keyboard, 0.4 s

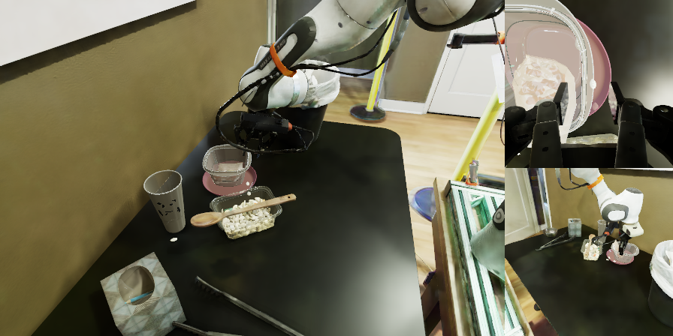R -24 546 796, -21 98 0, 98 21 0, 44. Camera 654, -2 61 79, 100 4 0

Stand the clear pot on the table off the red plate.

> f9 s2
